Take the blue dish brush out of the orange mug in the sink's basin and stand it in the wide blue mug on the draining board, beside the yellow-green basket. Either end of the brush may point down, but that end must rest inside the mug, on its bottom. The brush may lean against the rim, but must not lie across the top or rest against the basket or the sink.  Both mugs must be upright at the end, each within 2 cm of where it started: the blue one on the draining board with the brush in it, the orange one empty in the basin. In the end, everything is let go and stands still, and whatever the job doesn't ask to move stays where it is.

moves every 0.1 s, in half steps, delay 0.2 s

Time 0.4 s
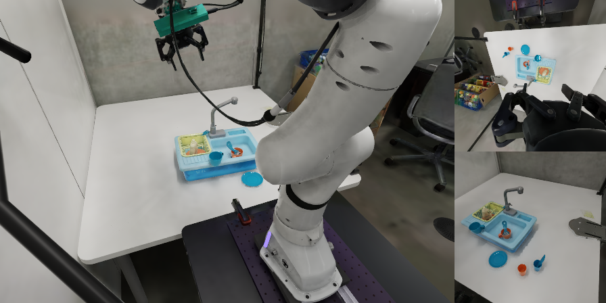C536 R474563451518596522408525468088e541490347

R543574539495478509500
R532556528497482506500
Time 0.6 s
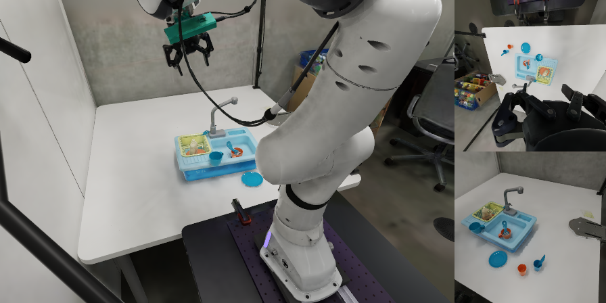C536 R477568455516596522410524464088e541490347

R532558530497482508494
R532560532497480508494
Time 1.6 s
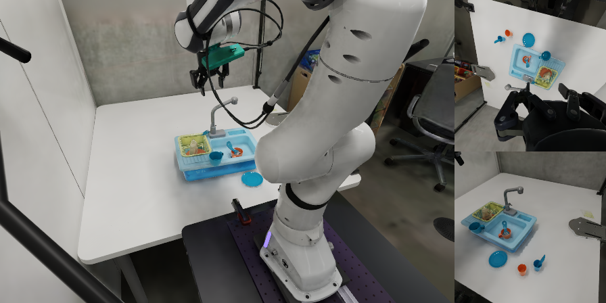C536 R490592468505598521418516445075e542490355

R536568542497480508500
R528554533497484506500
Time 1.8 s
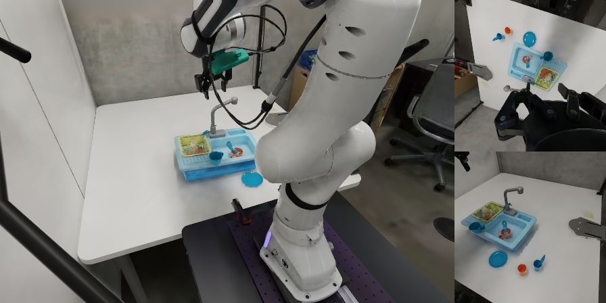C536 R492596471503598520420514442072e542490358

R529560535497482506494
R527562537497480508494
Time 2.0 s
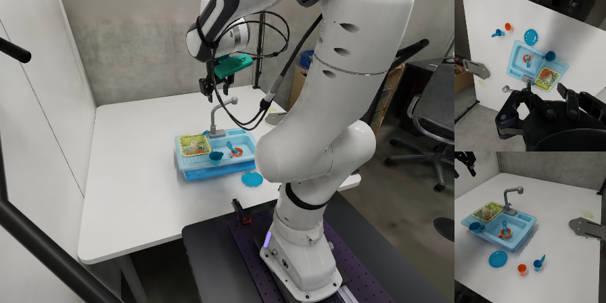C536 R495601473501598520422513439070e541491361

R530572543497478508500
R524558533497484506500
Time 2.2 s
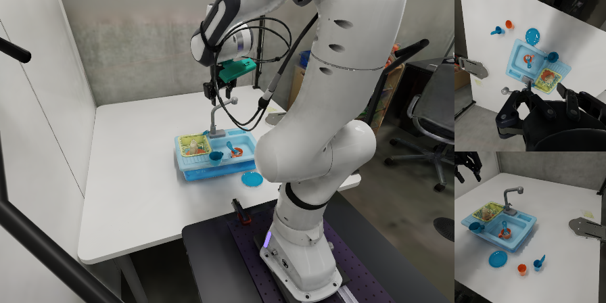C536 R497605476499598519424511435066e541491365

R525564535497484506495
R521566538499482508495
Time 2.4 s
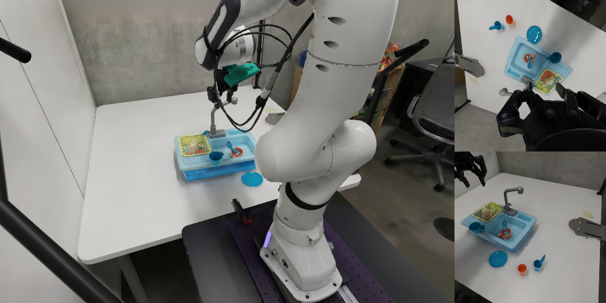C536 R498609478497598518427510433064e540492368

R522574544499480510500
R519558538499484508500
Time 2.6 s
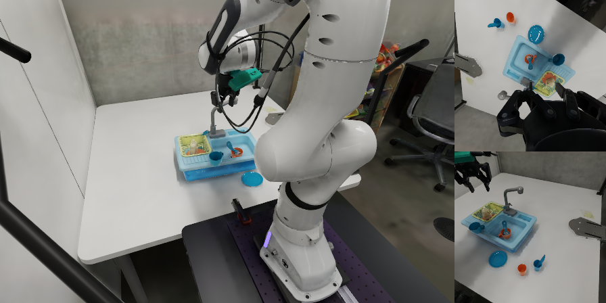C536 R501615480495598517430508429061e540493373

R517564540499484506500
R514568543499482506500
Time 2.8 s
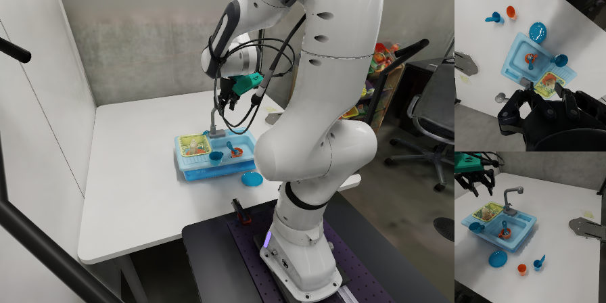C536 R502620482492598516433506426059e539494377

R512578547499478508500
R507562541499484506500
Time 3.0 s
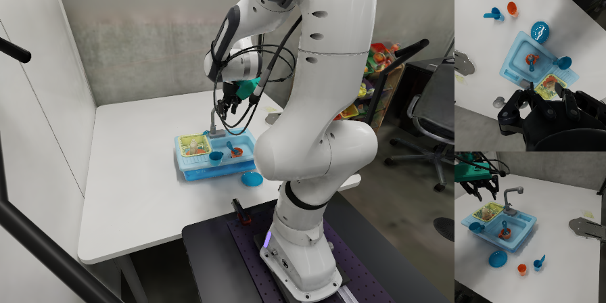C536 R504625483490598515435505424059e539496381

R503568542499482508500
R497574541499482508500
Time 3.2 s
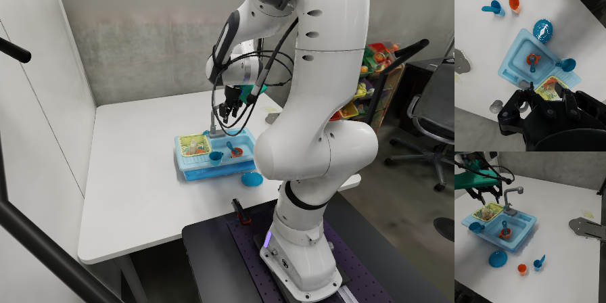C536 R505631485488598514439504421059e538498386

R495578539499480510500
R496566535499484508500
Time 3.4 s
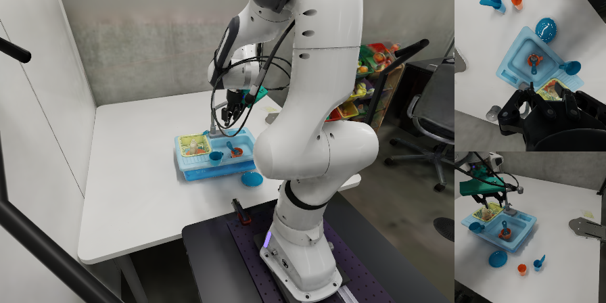C536 R506636487487598513442503419059e538500391

R494562533499490506500
R492552531501494504500
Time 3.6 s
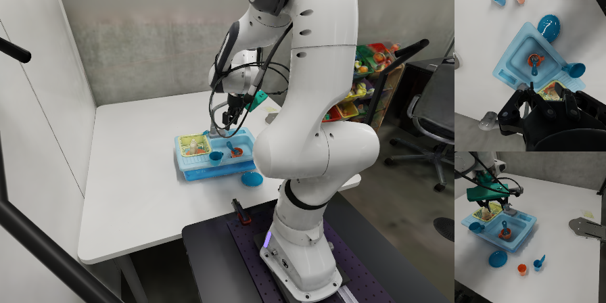C536 R506642488485598511445501416059e538503396

R487546528502496504500
R487540526502496504500
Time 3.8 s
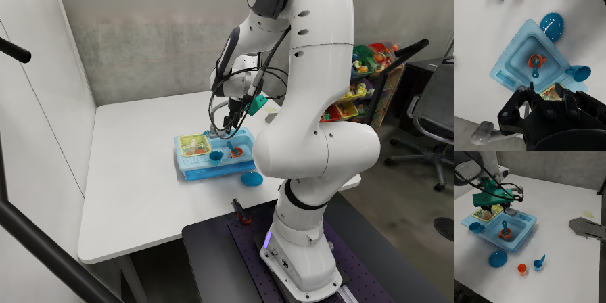C536 R507646490484598510447500415059e539506400

R491534521
R493524521
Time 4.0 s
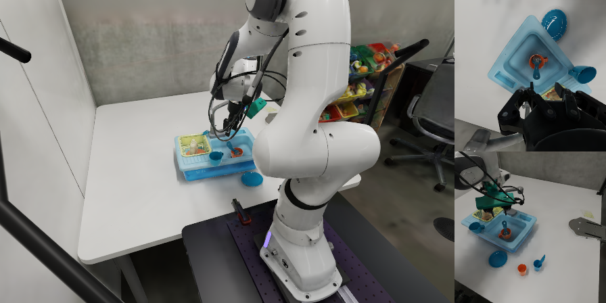C536 R506649490484598510447500415059e538508402

R494520519
R494516519
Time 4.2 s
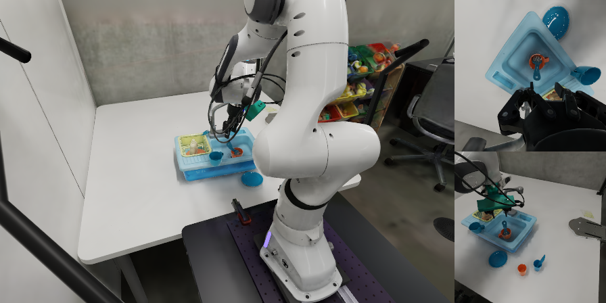C536 R505653491484598510448500415059e538510405

R494516517
R494516517
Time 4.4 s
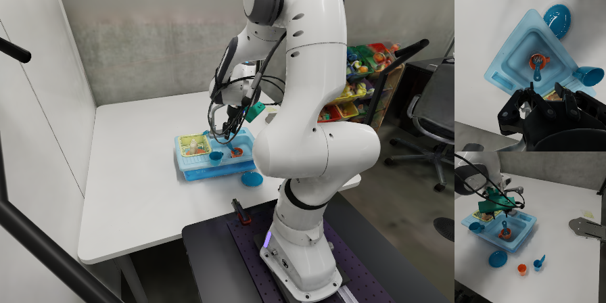C536 R505654491483598510448500415059e538511406

R494516517
R496510515
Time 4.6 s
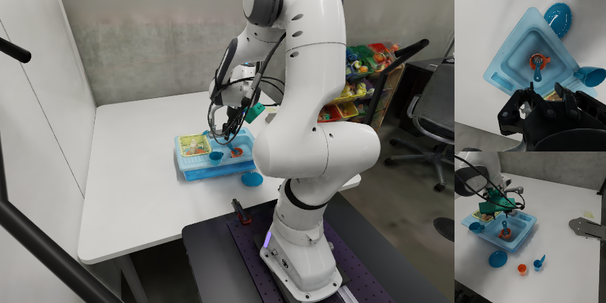C536 R505656492483598510448500415059e538512407

R496504515
R498500514
